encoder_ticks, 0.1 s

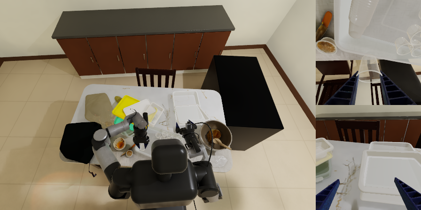R joints 11 -19 6 -136 -10 39 -80, 438 -210 173, 96 16 -25, 16 -99 -2, 103. L joints -79 52 -70 -98 105 93 31, 262 129 124, -38 -2 -92, -8 -100 5, 40. Camera -88 31 1330, 52 -4 -85, -7 -100 0
2170,1828,2115,506,1937,2491,1135,103,1155,2642,1256,937,3237,3112,2405,40

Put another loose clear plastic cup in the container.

2170,1828,2115,506,1937,2491,1135,103,1095,2559,1226,963,3226,3127,2379,39
